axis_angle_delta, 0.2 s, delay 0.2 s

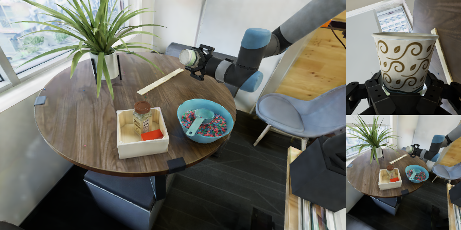R 620 -161 107, 93 -36 -10, 3 33 -94, 68. Camera 423 523 403, 24 -70 -67, -90 -42 11

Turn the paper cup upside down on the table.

position: 0.2 -0.1 -0.6; rotation: 0.92 -0.38 -0.11 50.9; gripper: 6.8
